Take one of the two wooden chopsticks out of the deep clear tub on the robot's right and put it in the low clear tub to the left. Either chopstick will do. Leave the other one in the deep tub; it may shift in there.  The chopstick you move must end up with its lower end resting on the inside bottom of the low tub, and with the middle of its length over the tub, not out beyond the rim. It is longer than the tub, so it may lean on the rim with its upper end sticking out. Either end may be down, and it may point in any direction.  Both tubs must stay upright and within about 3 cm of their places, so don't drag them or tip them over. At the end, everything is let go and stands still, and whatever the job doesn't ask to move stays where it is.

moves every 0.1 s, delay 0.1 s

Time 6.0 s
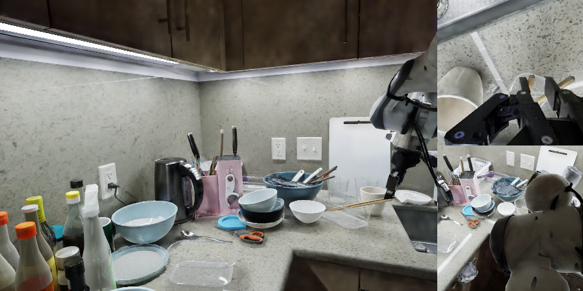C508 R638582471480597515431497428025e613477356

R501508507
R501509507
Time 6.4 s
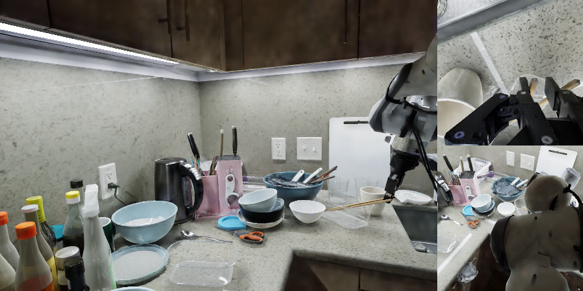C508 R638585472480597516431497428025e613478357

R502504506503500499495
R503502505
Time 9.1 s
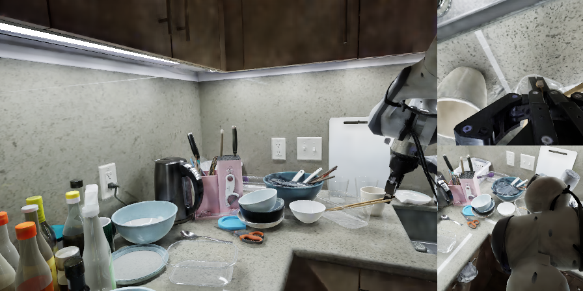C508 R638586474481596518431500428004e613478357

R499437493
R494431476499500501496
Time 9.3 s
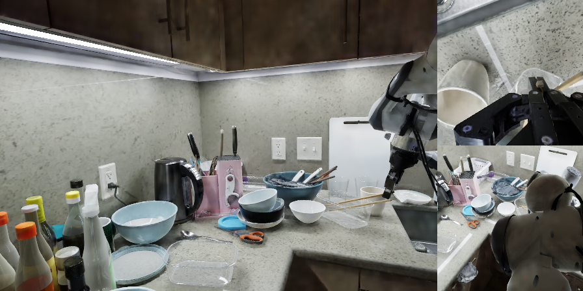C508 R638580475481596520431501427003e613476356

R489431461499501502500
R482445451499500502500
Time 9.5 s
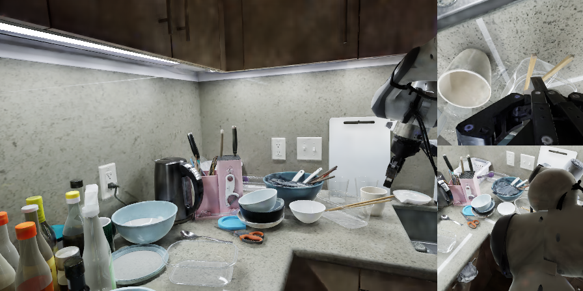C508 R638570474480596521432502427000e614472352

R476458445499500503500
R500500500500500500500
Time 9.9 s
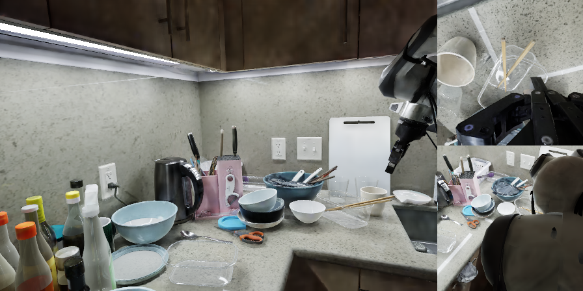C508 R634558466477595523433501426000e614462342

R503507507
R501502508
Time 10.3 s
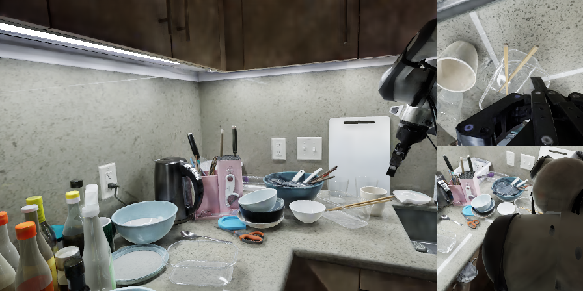C508 R635560466477595522433501426000e614463343

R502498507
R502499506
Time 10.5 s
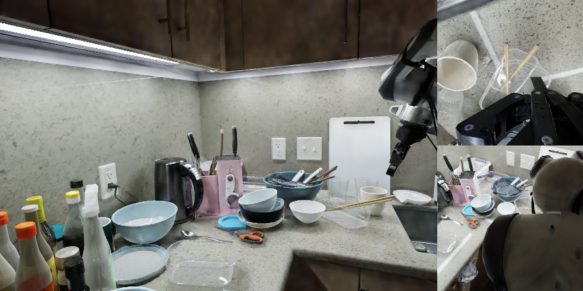C508 R635560466477595522433501426000e614463343

R501501505
R501501503
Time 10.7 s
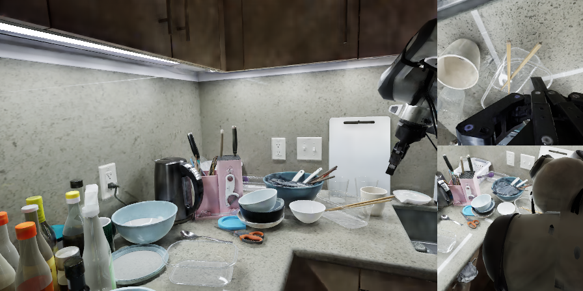C508 R635560467478595523433502426000e614464343

hold
hold
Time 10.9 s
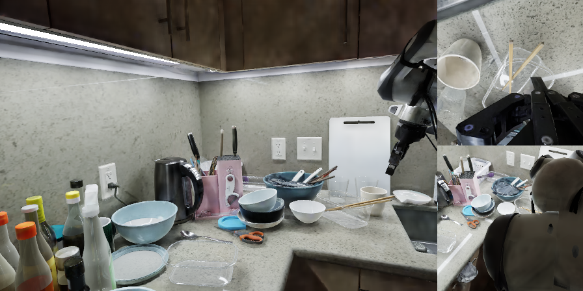C508 R635560468478595523433502426000e614464344

hold
R499499498
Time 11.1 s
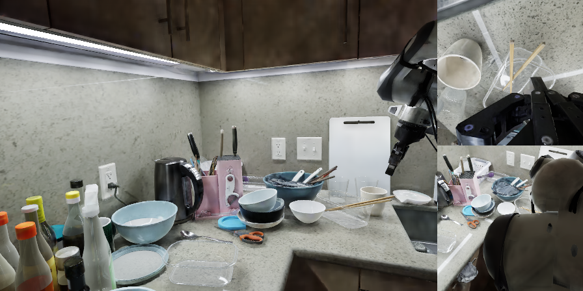C508 R635560468478595523433502426000e614464344

R499499498
R504510501498500500528
R509521504497500499528
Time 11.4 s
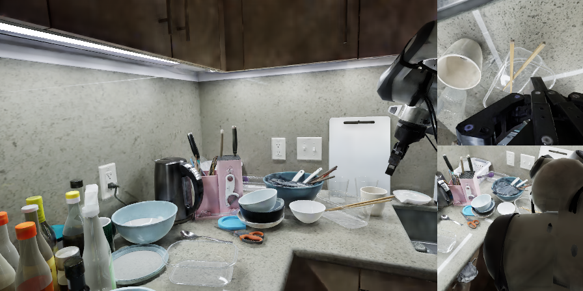C508 R635560468478595523433502426002e614464344

R513534509495501499524
R514543512495500498514
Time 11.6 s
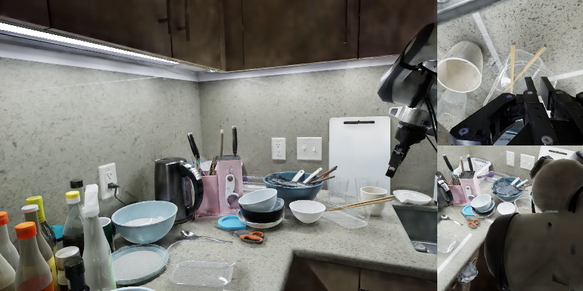C508 R637563468478595522433502426019e614466346

R511536512496500498505
R506534512497499498500
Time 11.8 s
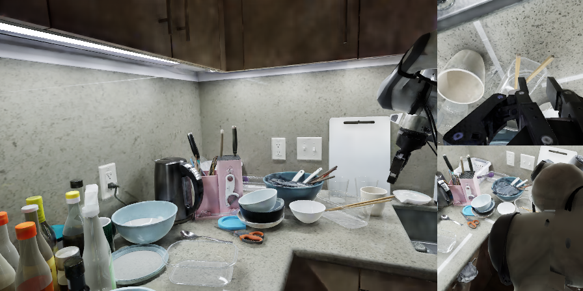C508 R639569469479596519432500427029e614469349

R501529511
R499523510
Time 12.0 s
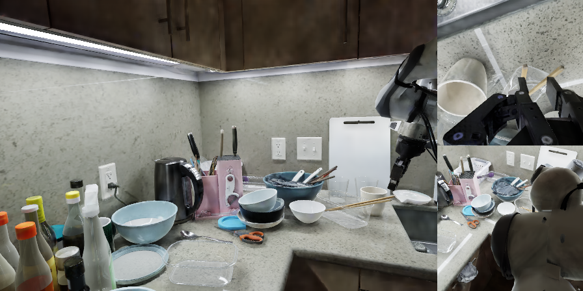C508 R640574470480596517432499427029e615472352

R498521509
R499518508
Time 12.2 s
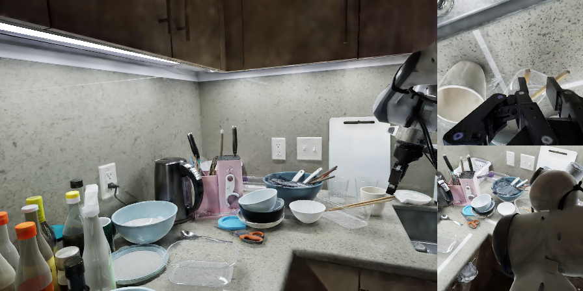C508 R639578471480597516432498427029e614474354

R499515508
R499513507
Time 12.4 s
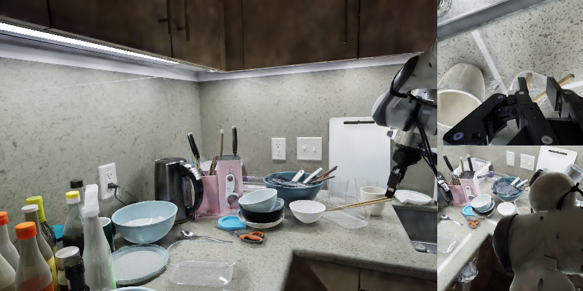C508 R639580472480597516432498426029e614476355

R499511507
R500509506
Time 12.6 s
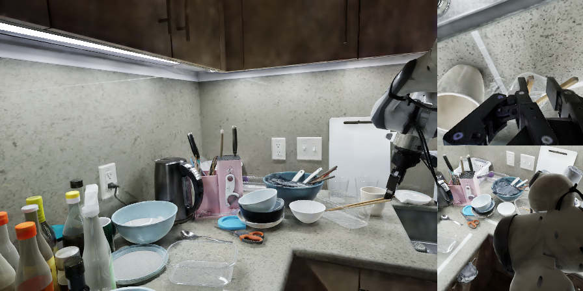C508 R638582472480597516432498426029e614477356

R500509506
R500509506
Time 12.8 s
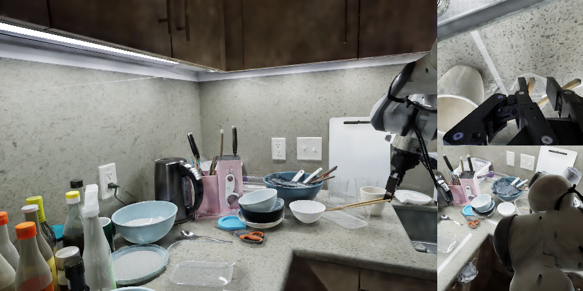C508 R638584472480597516432498426029e614478357

R500508506
R501506505501499499492
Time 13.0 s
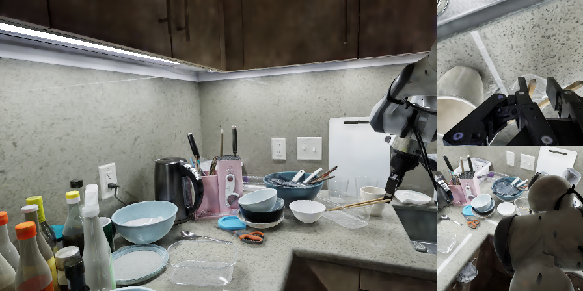C508 R638585473480597516432498426029e614478357

R501504505501499499492
R502502505501500499494
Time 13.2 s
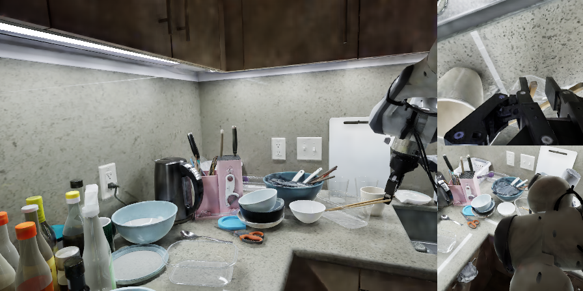C508 R638586473480597516432498426023e614479358

R501501504
R501500503
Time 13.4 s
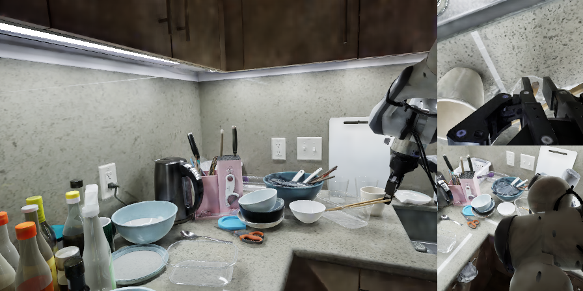C508 R638586473480597516432498426020e614479358

R501500503
R501500502
R501500502
hold
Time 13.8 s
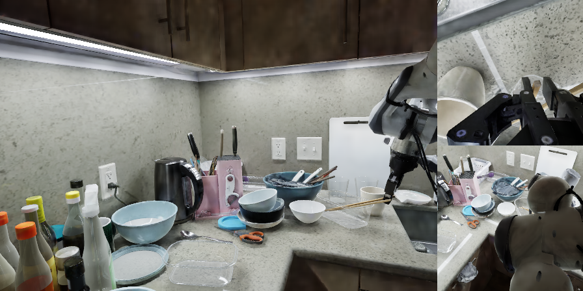C508 R638586474480597516432498426020e614479358

hold
R500501500501500500480
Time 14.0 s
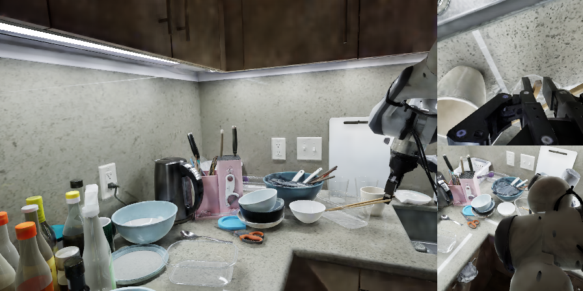C508 R638586474480597516432499426020e614479358

R500500500500499500480
R500500499500499500484
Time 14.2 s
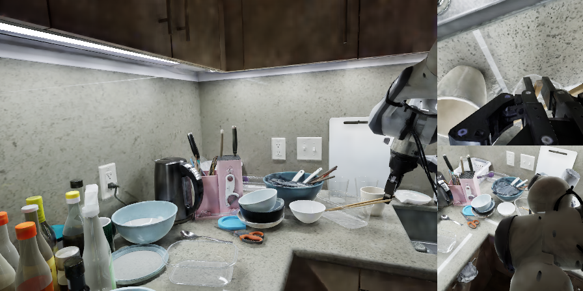C508 R638586474480597517432499426011e614479358

R500500499500499500494
hold
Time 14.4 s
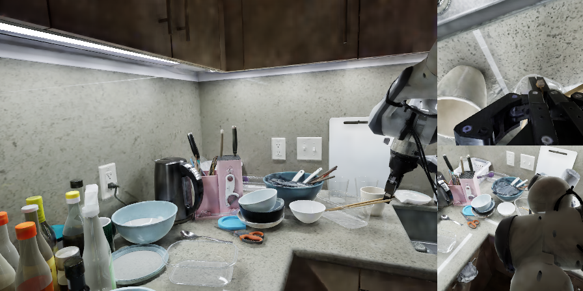C508 R638586474480597517432499426005e614479358

hold
hold
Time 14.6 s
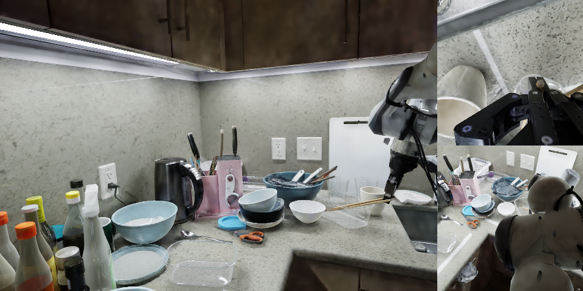C508 R638586474480597517432499426005e614479358

hold
hold
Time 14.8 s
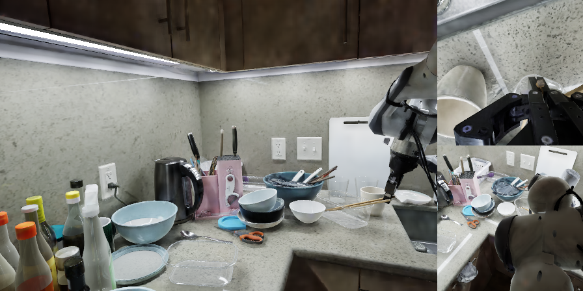C508 R638586474480597517433499426005e615479358

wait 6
R500487499
R500474499
R500460498
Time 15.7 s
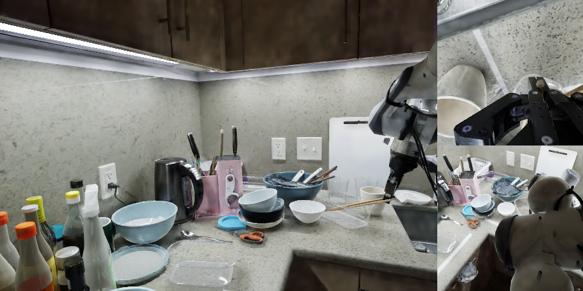C508 R638586475480597517433500426005e615479358

R500448497
R500442494
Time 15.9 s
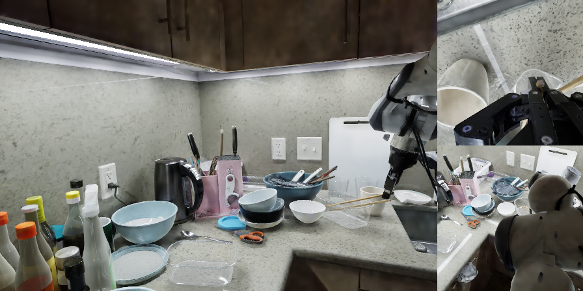C508 R638581475480596518434500425005e615478357

R499441491
R491444481498502501496
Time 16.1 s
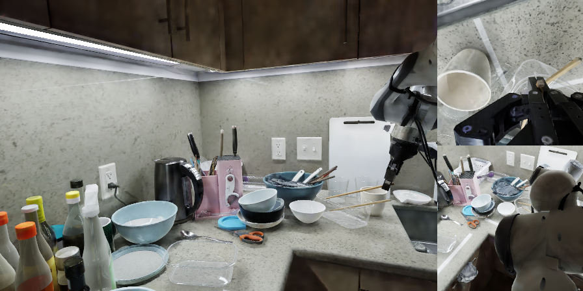C508 R638573476479596519435501424005e615475355

R483448471499502501496
R474459461499501502496
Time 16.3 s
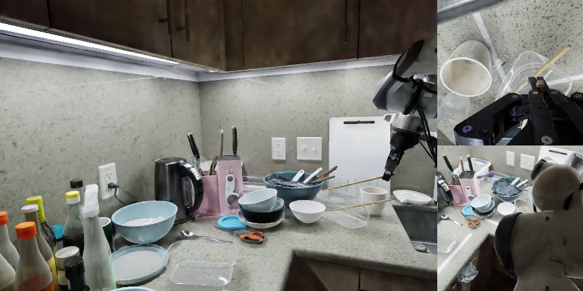C508 R637565475479596520435501424005e616472352

R468469453499500502496
R465476450499500502496
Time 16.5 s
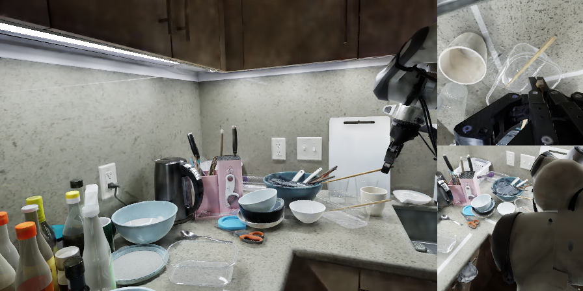C508 R634559472477595520436501423005e615467348

R463484452499499501496
R460489456499498501496
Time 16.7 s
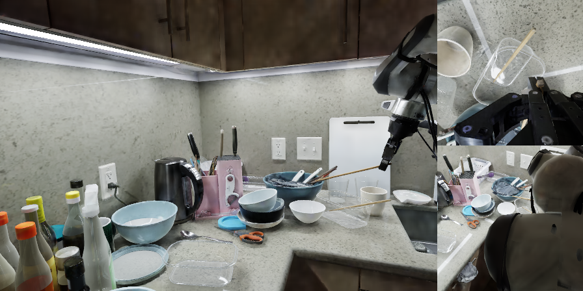C508 R629555467475595520437500422005e614463342

R458492459500498500496
R468495468
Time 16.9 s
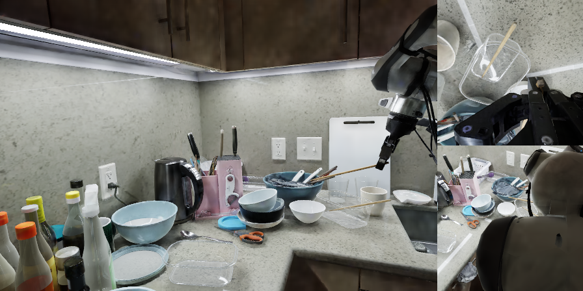C508 R623554462474595519439499420005e614459337

R466497471500499499496
R464498472499498499496
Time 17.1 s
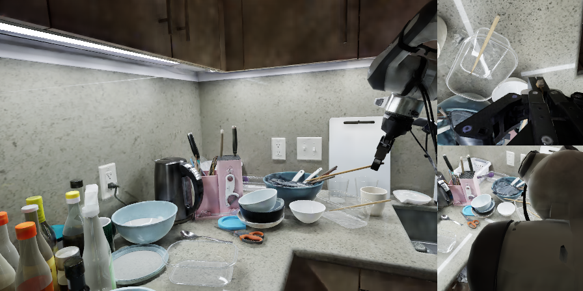C508 R617553459473594519441499419005e613457334

R459500473499497499496
R466499477
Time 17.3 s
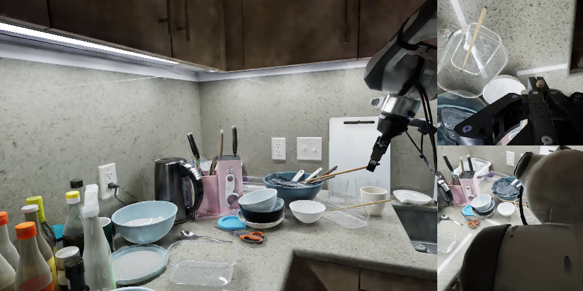C508 R612553456472594518444499417005e612456331

R465499477499497499496
R464499477500497499496
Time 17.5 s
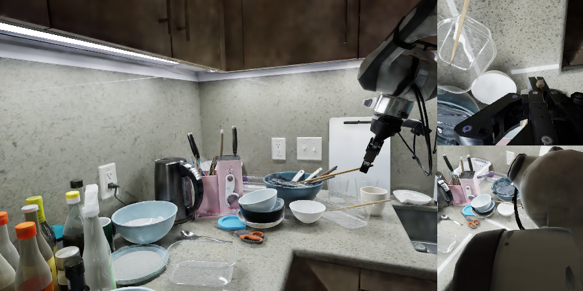C508 R606553454472594517446499416005e612455329

R460499475500496499496
R467499478
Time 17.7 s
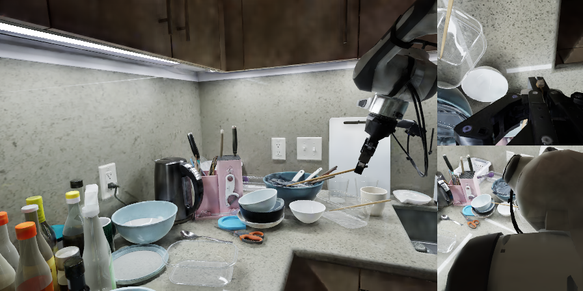C508 R600553452471594516449499414005e611454328

R466499478499498499496
R465499477499497498496
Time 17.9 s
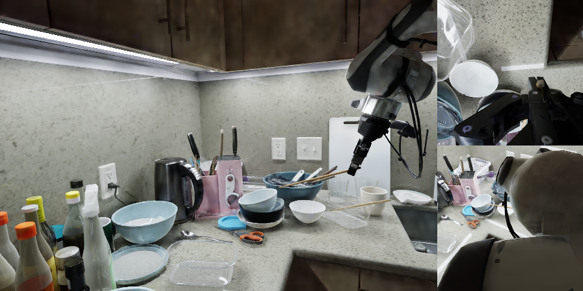C508 R594554450470594515452499412005e611453326

R461499476500497498496
R468499480500498498496
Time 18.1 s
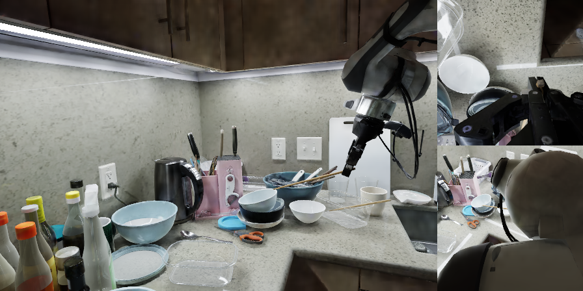C508 R589554447470594514455499411005e610453325

R466500479500498499496
R466500478500497499496
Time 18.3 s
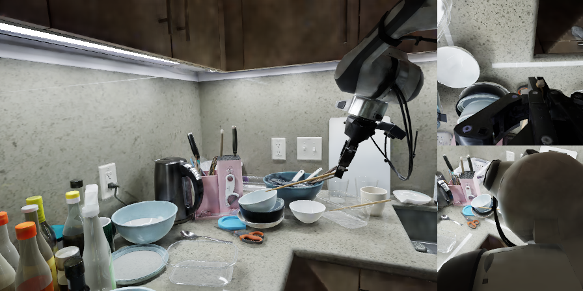C508 R582554445470594513457499410005e609452324

R462501476500497499496
R469500479
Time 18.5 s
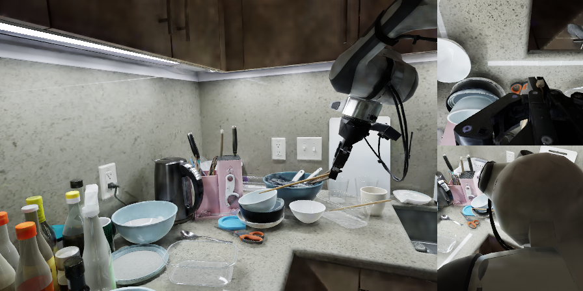C508 R577554443469594512460499408005e609452323

R468502479500498498496
R467504478500497498496
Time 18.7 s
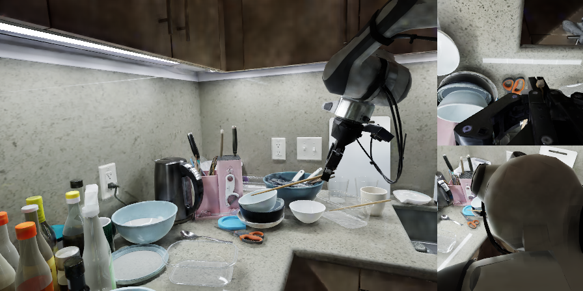C508 R571554441468594512463499407005e608452322

R463505477500497498496
R470504480
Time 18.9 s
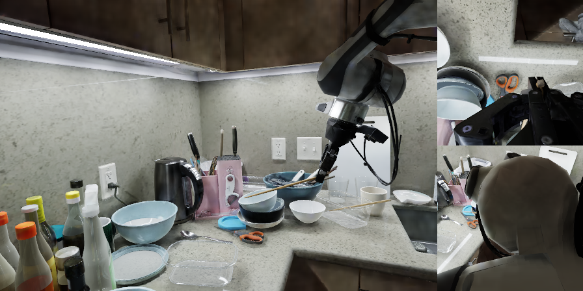C508 R566555439468594511466499406005e607452322

R469506480500498498496
R468508479500498498496
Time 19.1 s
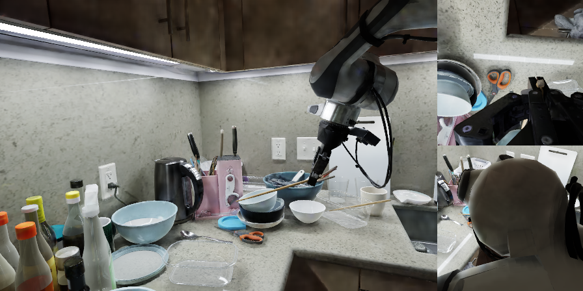C508 R560556436468594510468499405005e606452321

R464510478500497498496
R472509481
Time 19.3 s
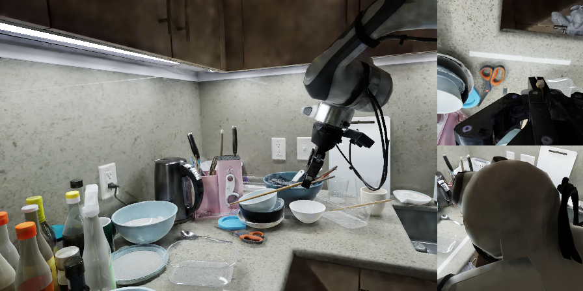C508 R553557433468594509472499404005e605452321

R471512482500498498496
R470515482500498498496
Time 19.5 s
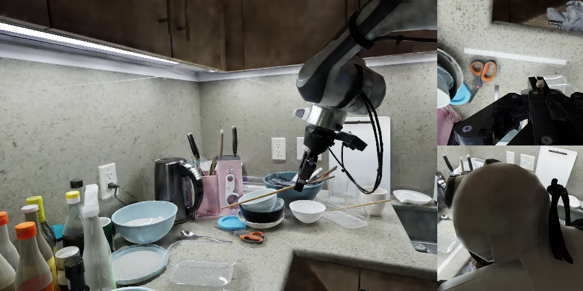C508 R549558431467594508474499403005e604452320

R466519481500498498496
R471517485
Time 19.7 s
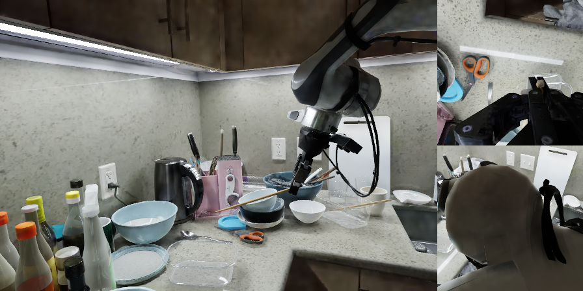C508 R545559428467594507477499403005e603452320

R470520485499499499496
R469522485499499499496
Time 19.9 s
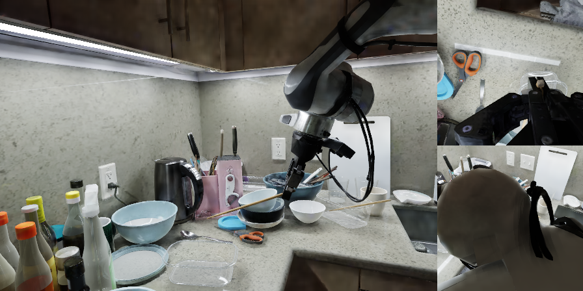C508 R539562426468594506479499402005e601452321

R467524484499499499496
R471521487500500499496
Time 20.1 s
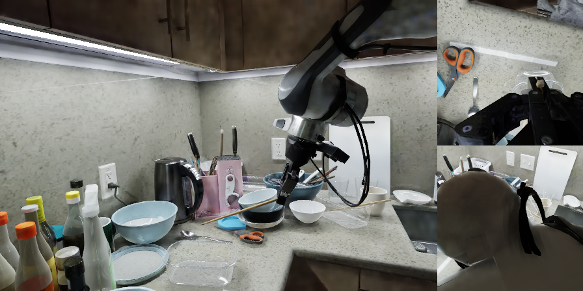C508 R535564423468595505482499402005e600453321

R473520488500500500496
R477517490
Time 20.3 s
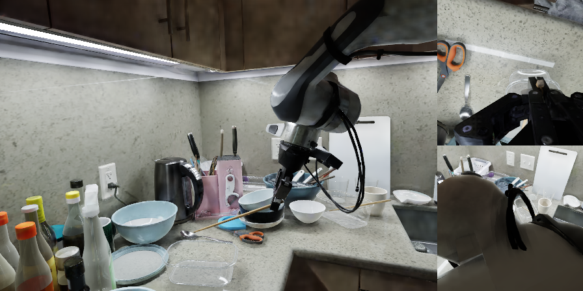C508 R531567421468595505484500401005e598454322

R480516491499501500496
R482514492
